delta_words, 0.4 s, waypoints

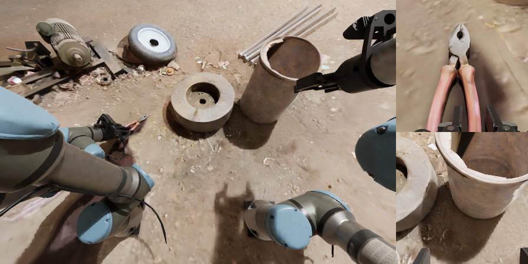R 325 331 294, -2 88 47, 100 1 1, 87. L -406 717 359, 40 77 49, 72 6 -69, 27. Camera 747, -2 90 43, 100 2 0

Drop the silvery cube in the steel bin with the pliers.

R right 0 open 1 L up 26 open 1
